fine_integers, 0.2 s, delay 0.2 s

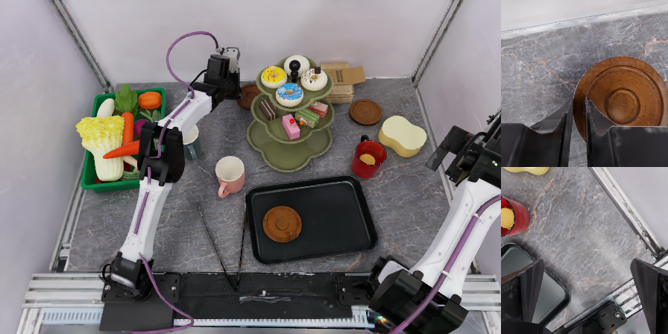R 206 -455 253, 54 -38 -75, -58 -81 -1, 92. L 643 73 68, 78 -27 -57, -24 -96 13, 12. Camera -167 -26 940, 50 5 -86, 2 -100 -5
20619,-45507,25304,26245,-8520,9911,9208,64339,7311,6819,25868,-2226,13188,1164

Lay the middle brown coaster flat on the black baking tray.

20618,-45499,25313,26246,-8516,9916,9252,65062,6699,7700,25339,-2238,13710,0
